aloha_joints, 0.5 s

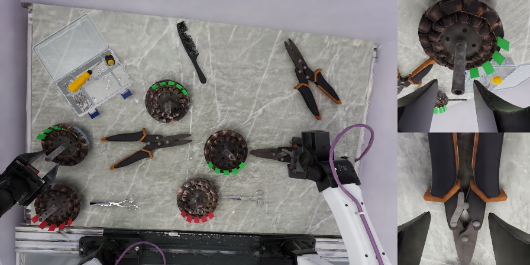R joints 7 110 75 -58 20 99, 337 -287 41, -1 -34 -94, -100 2 0, 73. L joints 34 95 74 -61 8 -103, 313 444 129, 21 -5 -98, 68 72 11, 45. Camera 477 96 804, -10 -8 -99, 5 -100 8
[0.592, 1.660, 1.295, -1.060, 0.145, -1.795, 0.51, 0.126, 1.918, 1.301, -1.010, 0.349, 1.721, 0.82]

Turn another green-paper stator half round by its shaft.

[0.573, 1.698, 1.219, -0.924, 0.142, -1.813, 0.33, 0.029, 2.087, 1.694, -1.087, 0.182, 0.918, 0.73]
